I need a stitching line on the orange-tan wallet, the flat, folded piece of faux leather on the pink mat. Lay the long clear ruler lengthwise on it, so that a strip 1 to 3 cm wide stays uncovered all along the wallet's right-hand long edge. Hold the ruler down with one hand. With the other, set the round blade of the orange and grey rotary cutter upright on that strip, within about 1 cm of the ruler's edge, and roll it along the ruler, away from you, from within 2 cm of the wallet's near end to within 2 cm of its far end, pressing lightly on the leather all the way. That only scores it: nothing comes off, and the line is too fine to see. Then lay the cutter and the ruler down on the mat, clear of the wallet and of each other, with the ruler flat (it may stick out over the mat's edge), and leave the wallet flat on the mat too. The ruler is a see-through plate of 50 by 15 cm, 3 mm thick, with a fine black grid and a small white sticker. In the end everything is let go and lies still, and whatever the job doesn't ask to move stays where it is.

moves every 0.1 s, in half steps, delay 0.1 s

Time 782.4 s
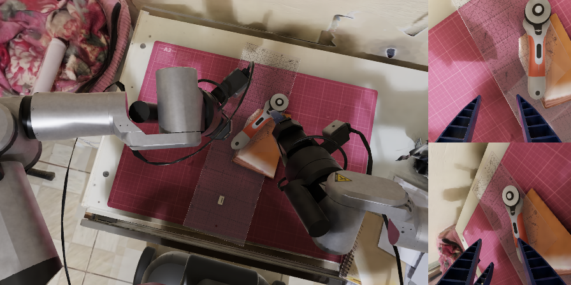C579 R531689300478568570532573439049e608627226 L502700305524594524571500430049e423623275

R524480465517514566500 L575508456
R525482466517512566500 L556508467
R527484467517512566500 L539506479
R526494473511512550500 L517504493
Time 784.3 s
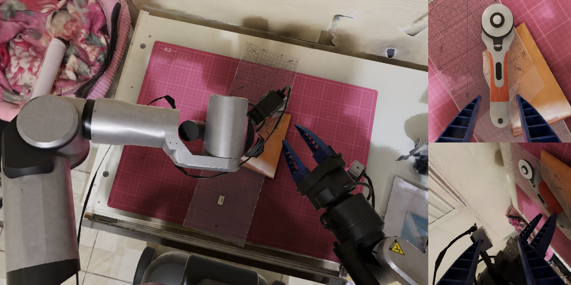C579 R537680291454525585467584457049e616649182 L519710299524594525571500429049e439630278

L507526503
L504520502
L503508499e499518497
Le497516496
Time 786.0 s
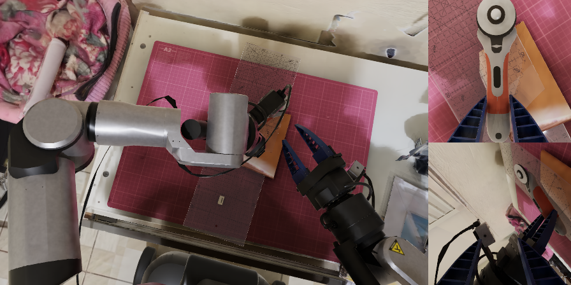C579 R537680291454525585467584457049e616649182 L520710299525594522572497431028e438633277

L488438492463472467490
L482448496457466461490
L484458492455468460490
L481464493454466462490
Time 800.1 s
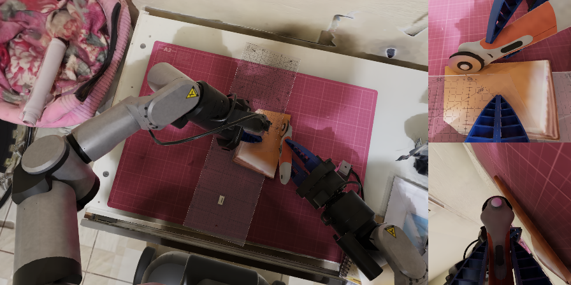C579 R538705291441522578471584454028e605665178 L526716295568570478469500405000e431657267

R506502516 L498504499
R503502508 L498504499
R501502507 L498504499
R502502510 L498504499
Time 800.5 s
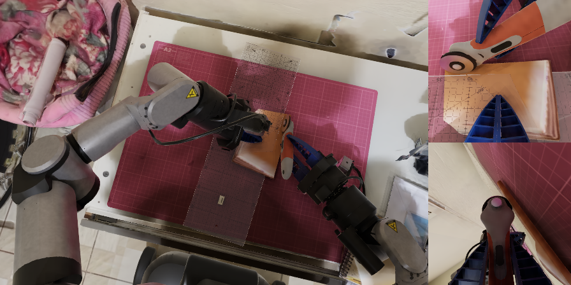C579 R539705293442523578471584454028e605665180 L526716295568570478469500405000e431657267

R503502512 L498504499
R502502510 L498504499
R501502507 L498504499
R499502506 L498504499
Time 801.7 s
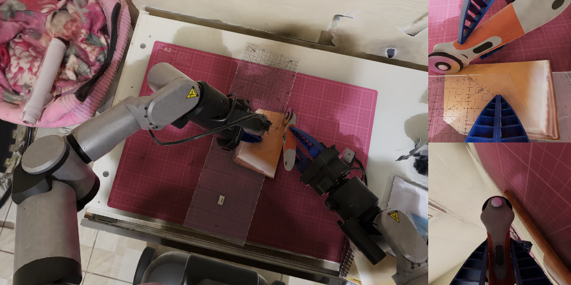C579 R541705298442523578471584454028e605665185 L526716295568570478469500405000e431657267

R500500504 L498504499
R500500504 L498504499
R500500504 L498504499
R500500504 L498504499
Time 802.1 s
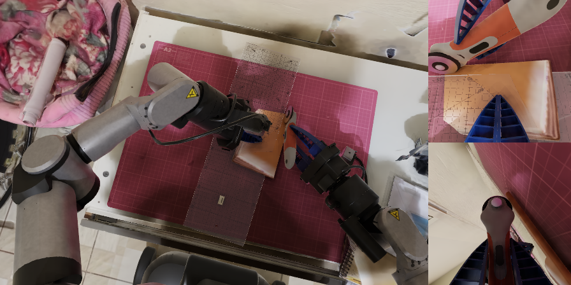C579 R541705299442523578471584454028e605665185 L526716295568570478469500405000e431657267

L498504499
L498504499
L498504499
L498504499
R500500500 L498504499
L498504499
L498504499
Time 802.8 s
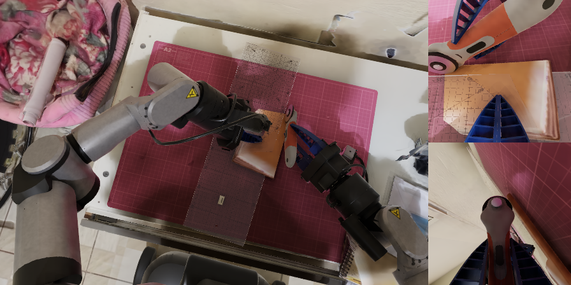C579 R542705300442523578471584454028e605665186 L526716295568570478469500405000e431657267

L498504499
L498504499
L498504499
L498504499
L498504499
L498504499
L498504499
L498504499
L498504499
R501490503 L498504499
R501482507 L498504499
R500470513504498482490 L498504499
R495460520508496466490 L498504499
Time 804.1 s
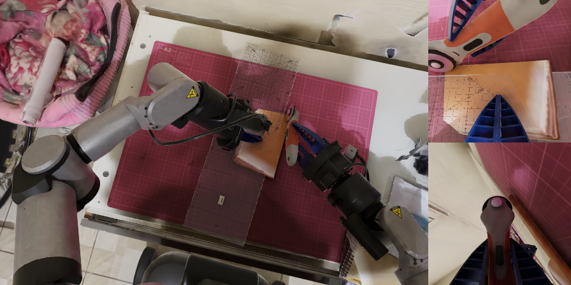C579 R543704301443525578473584454028e607662188 L526716295568570478469500405000e431657267

R489472513510492447490 L498496499
R487494505510490434490 L498486499
R493508497505488429490 L486472502503500508500
R502508496502490428490 L476462508505500513500
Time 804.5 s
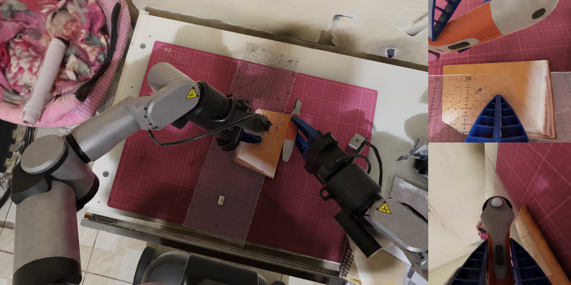C579 R543703303454542578508590457028e615643202 L526715295567571478470499405000e430656268

R513508495499492428490 L462468515508502520500
R516506494498492430490 L452482517512502526500
R523508493494492430490 L447488519512500530500
R526508492491492431490 L447488517510502529500
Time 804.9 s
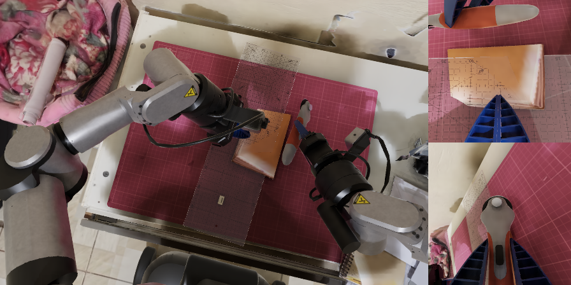C579 R548707302479562575553572455028e613625221 L517711298554582482470499405000e427649270

R537508493490492433490e459484558 L447488517511502528500
R542512491487492434490e459502549 L447490517511500528500
R548514488485494435490 L447490517510500529500e501446516
R552512489485492435490 L447490517510502529500e505440518
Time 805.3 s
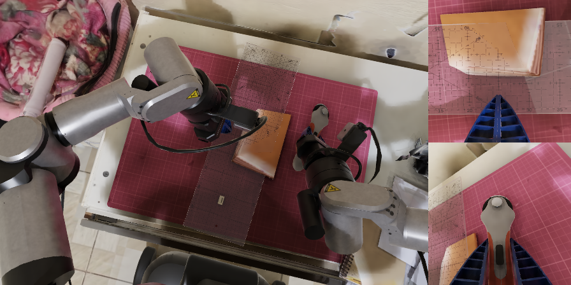C579 R559711299511572568582533452028e604622232 L506710301536593488470499405000e427642273

R543508494487492449490 L457490515508502524500
R530506497491494464490e480528515 L469492509507500517500
R513506500495498482490e499536497 L486494506505500509500
R500516496 L496494503e502472505
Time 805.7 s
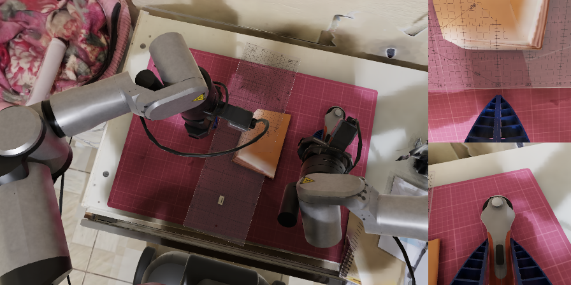C579 R568713298532570563589500454028e597624239 L498710303521598493470500405000e427634275

R496520500 L502494501e502470505
R496526500 L498494504
R496524498 L502494501
R496518498e507526490 L504496500
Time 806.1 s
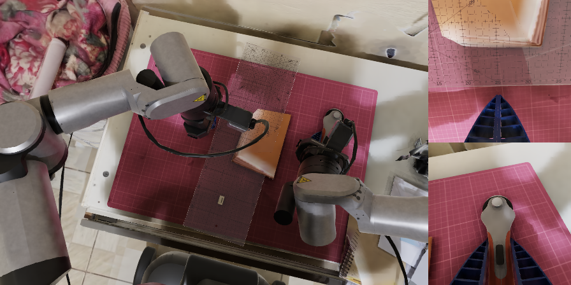C579 R568717298533570563589499454028e597629239 L497709303520598493469500405000e428631276

R496508500e508520488 L502498501
R496504498 Le499486502
R496498500 Le499486502
hold
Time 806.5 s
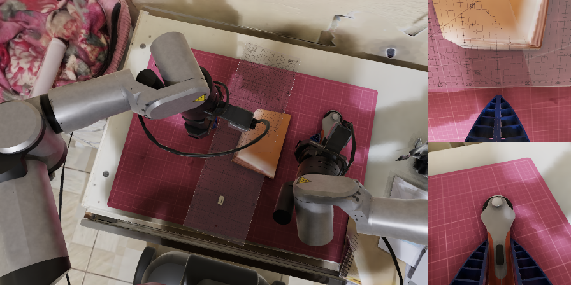C579 R568719298533571562589499454028e597632238 L498709303520598493470500405000e428630276

hold
R496498500
hold
hold
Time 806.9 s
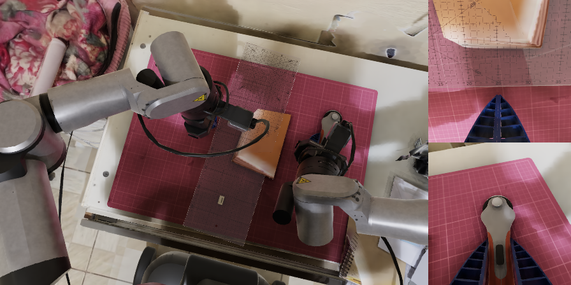C579 R567718298533571563589499454028e597632238 L498709303520598493469500405000e428630276

hold
hold
hold
R502500501500500500521
R502500501500500500521
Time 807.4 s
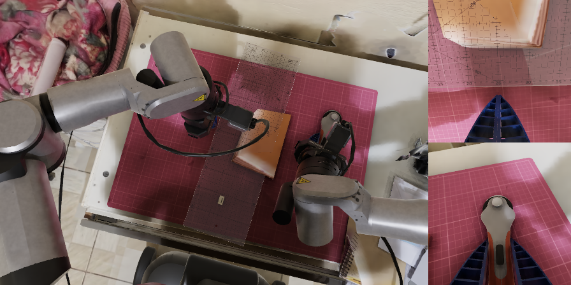C579 R567718298533571563589499454029e597632238 L498709303520598493469500405000e428629276

R502500501500500500518
hold
R499490497
R498478495
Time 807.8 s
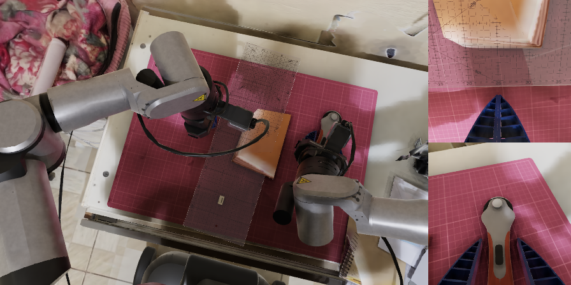C579 R567718298533571563589499454047e598631238 L498709303520598493470500405000e428629276

R491458491500504504500e510486494
R486446489497510510500e509482495
R469458490491528524460
R459470493487546536460
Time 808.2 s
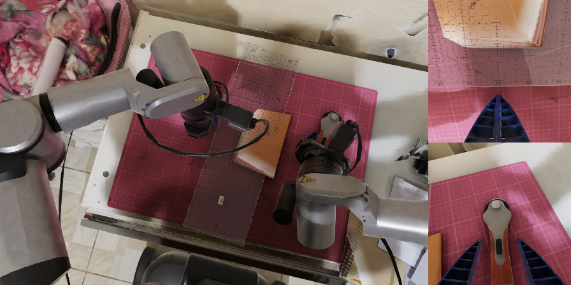C579 R565711295533575558585503448041e599629237 L498709303520598493470500405000e428629276

R453480500486552542466
R455490501486552542486
R457496501486552542500
R454500498486552542500
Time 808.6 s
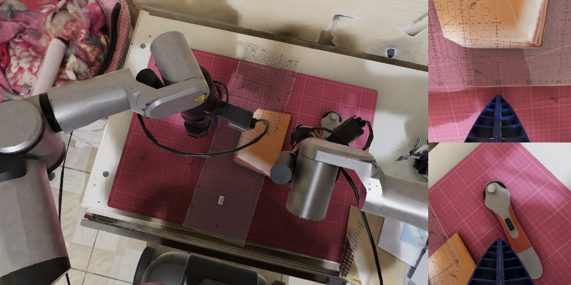C579 R557708293527589537558516420000e596628240 L498709303520598493470500405000e428629276

R456500499484552541500
R457500497484552541500
R459500498484554541500e502534492
R458502495484554543500e503538488
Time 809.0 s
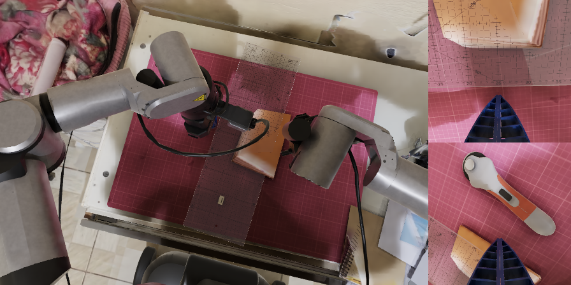C579 R548708292509598520519518403000e595631240 L498709303520598493470500405000e428629276

R455502492481554544500
R458500495482552542500
R468502498487540531500
R479502497491528522500
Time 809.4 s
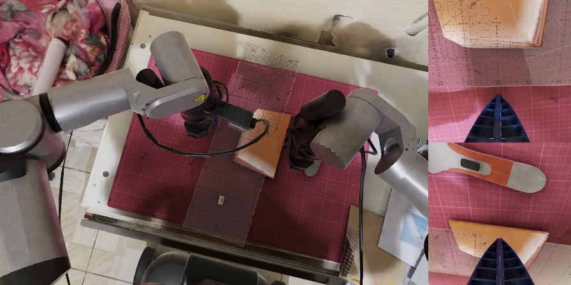C579 R539708291485598509479506402000e597636237 L498709303520598493470500405000e428629276

R488502497497514512500
R498502499498506504500
hold
hold
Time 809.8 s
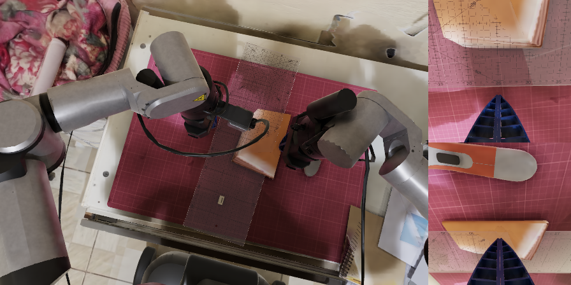C579 R537708291479597508469501405000e598639235 L498709303520598493470500405000e428630276

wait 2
R498518499 L502518501
R496536500 L502536501499502497500
R497542496497498501500 L501542498
R497538496 L499536497
R500528500 L502524496
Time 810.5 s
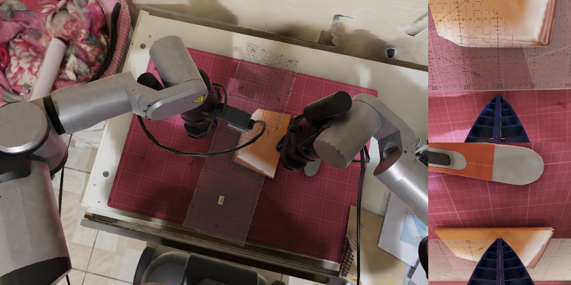C579 R537714291478597507469500405000e597641235 L498715304521597493469500405000e428632276

R499520497 L502520496
R501510498 L503512499
R501504498 L501506498
Le499492502
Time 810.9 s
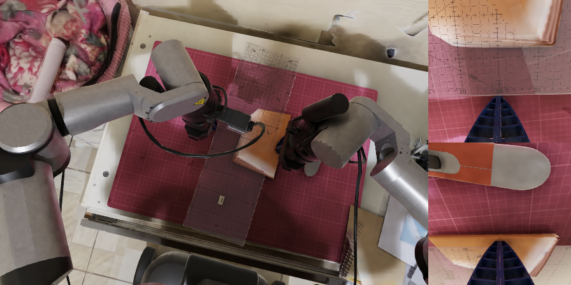C579 R537717291478597507469500405000e596643235 L498718304521597493469500405000e429634276

hold
hold
hold
hold
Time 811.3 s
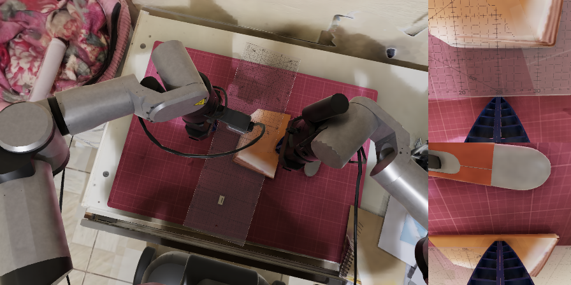C579 R537717291478597507470500405000e596643235 L498718304521597493469500405000e429633276

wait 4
R493502501 L509500495
R487502505 L517500493
R484500506 L519498493
R482500505 L513496495
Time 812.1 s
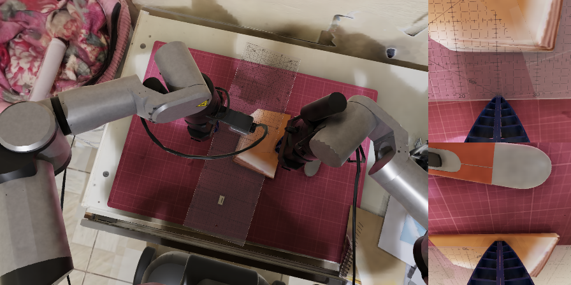C579 R536717291479597507470500405000e595643236 L499718303521597493469500405000e430633276

R480496504 L515494496
R478494505 L518492495
R475490506 L516486494
R475484506 L513482495
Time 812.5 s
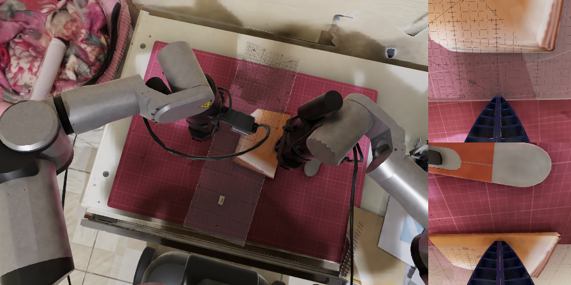C579 R536717291480598506469500405000e594642237 L499717303519598493469499405000e430632276

R445480503502500505500 L485480495
R420478501502502505500 L461480494500502496500
R400480501 L440488495500504496500
R395484501503500504500 L435492493498504495500
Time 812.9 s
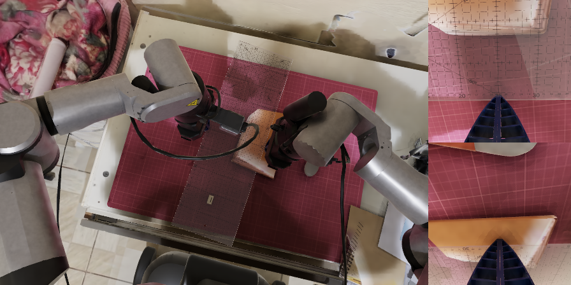C579 R528716291480598506467499406000e590643240 L491715303519598494468500405000e424630275

R393486502 L432494494498502495500
R393486502503500504500e430518526 L434494495498502495500
R411494501e439520517 L450500494498502495500
R422498500501502507500 L465506494
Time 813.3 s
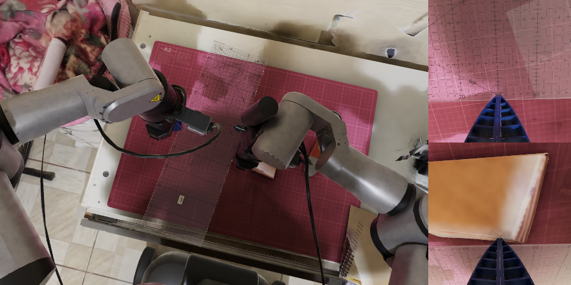C579 R511716290481598507466500406000e578645245 L474715303519598493466499406000e412628270

R450504502502502505500 L490510493499502493500
R465506503504498506500 L504512495501502494500
R478502505502498505500 L516510494
R480498504 L519506493
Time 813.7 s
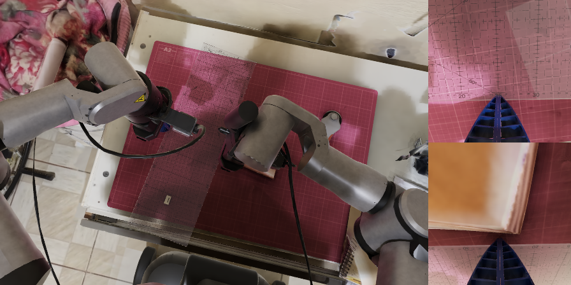C579 R505719290481598507465500406000e573647246 L468718303519598493466500406000e408628267

R480494504502500505500 L519502493
R480490504504500506500 L519500493
R480490504504500506500 L519498493
R480490504502498505500 L520498494
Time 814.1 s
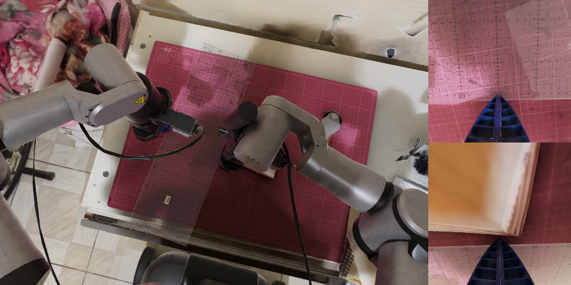C579 R505719290481598507465500406000e573648246 L468718303519598493466500406000e408628267

R480490504 L520498494
R480490504 L520498494
R480488504 L520498494
R480488504 L520498494
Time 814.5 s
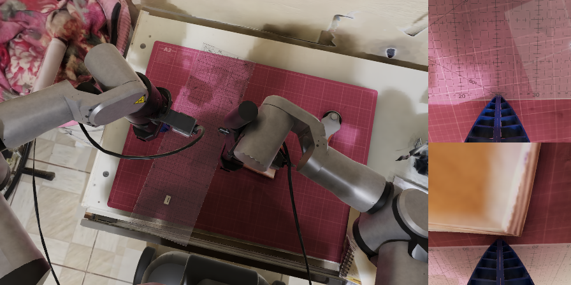C579 R505719290481598506465499406000e573648246 L468718303519598493466500406000e408628267

R488490501 L512500497
R496492498 L505500498
R502490496 L499498502
R508488497 L493494505
R505476498 L492480507
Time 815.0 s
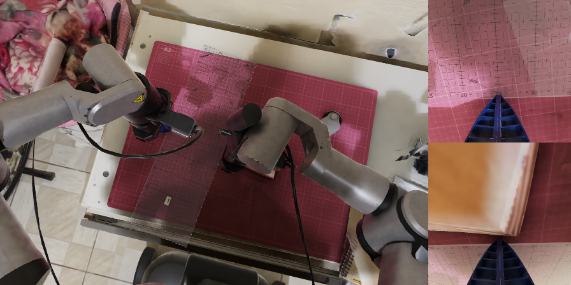C579 R505719289479598507466499406000e574648245 L468718303521597492464500407000e408628267

R502464501 L496468505
R501444503502502501540 L497448505500500500540
R505430503504502502540 L493436505498500499540
R510426503503500504540 L489432508501500498540
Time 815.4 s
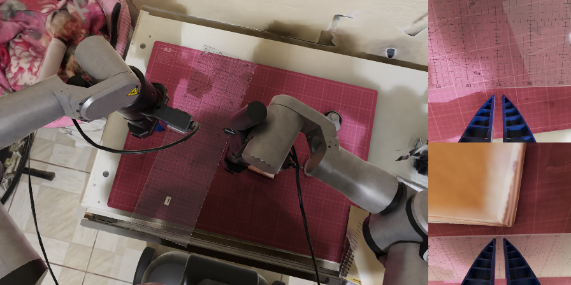C579 R506711288479598507465499406020e577645246 L467711303521597491465499406019e406625266

R513428500503498504540 L487436509501500498540
R513430500504500502540 L485438508501500498540
R513432500504500502540e515476501 L484438510501498498540
R511444501504500502527 L487452509501498498528
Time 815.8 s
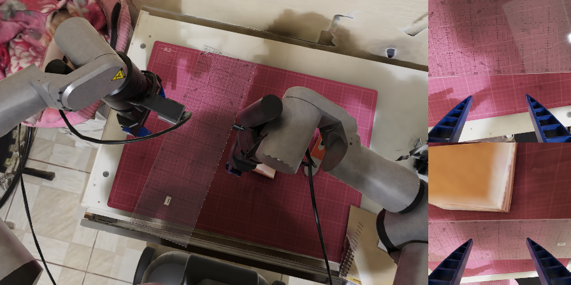C579 R509698287478597507466499406081e580640246 L464699304522597491464499407080e404619265

R507456499503500504513 L491464509501500498514
R503476499 L494482504e501478498
R501488503 L498490504e503482499
R499494502
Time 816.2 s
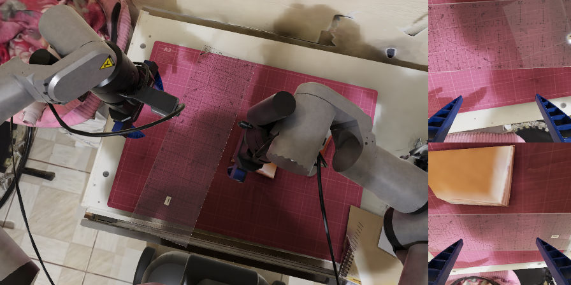C579 R510692287476597508466500406101e582637246 L463693305523597491464500407101e403616264

R499494502
R499494502
R499494502
hold
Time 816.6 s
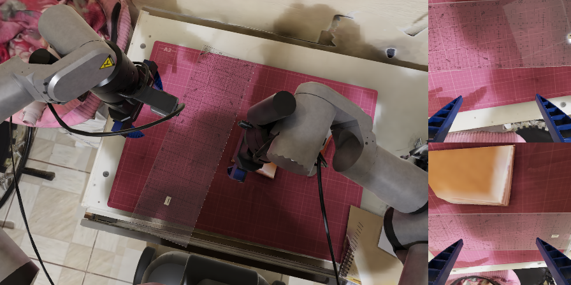C579 R510692287476597509466500406101e582637246 L462692305523597491464500407101e403615264

hold
hold
hold
hold
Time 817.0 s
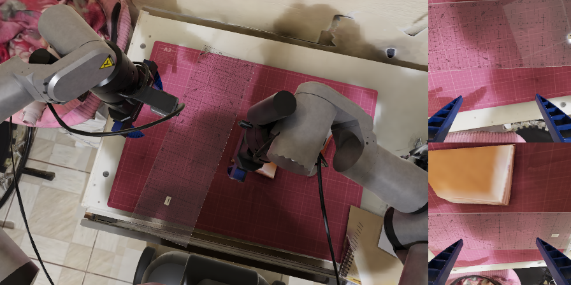C579 R510691287476597509466500406101e582637246 L462692305523597491464500407101e403615264

hold
hold
hold
hold
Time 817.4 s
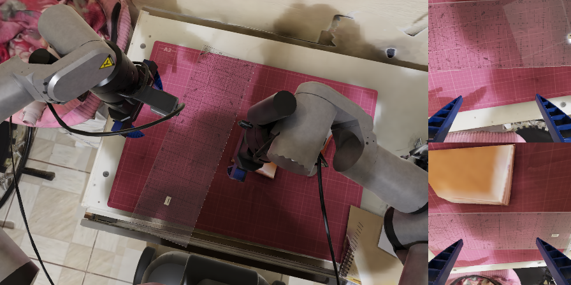C579 R510691287476597509466500406101e582637246 L462692305523597491464500407101e403615264

hold
hold
hold
hold
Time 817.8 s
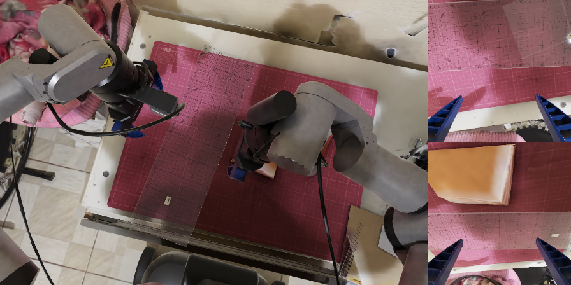C579 R510691287476597509466500406101e582637246 L462692305523597491464500407101e403615264

done
